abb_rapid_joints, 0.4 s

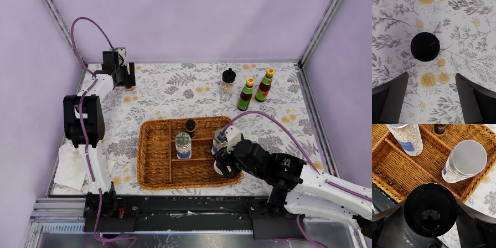R joints 63 43 38 -37 16 14, 142 -114 167, 59 51 -63, 66 -75 0, 66. L joints 0 120 92 -16 1 -1, 550 307 103, 72 0 -69, 0 -100 1, 73. Camera -183 2 953, 51 2 -86, 0 -100 -2
T_ROB_R: MoveAbsJ [62.6,42.8,37.9,-36.8,16.2,14.0], vmax, fine, tool0;
T_ROB_R: g_MoveTo 66.3;
T_ROB_L: MoveAbsJ [0.4,120.5,92.2,-16.3,1.5,-1.4], vmax, fine, tool0;
T_ROB_L: g_MoveTo 73.1;

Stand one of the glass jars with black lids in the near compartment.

T_ROB_R: MoveAbsJ [63.0,42.1,22.2,-20.9,16.1,14.4], vmax, fine, tool0;
T_ROB_R: g_MoveTo 24.7;
T_ROB_L: MoveAbsJ [1.1,120.0,95.7,-16.2,1.0,-1.5], vmax, fine, tool0;
T_ROB_L: g_MoveTo 72.9;
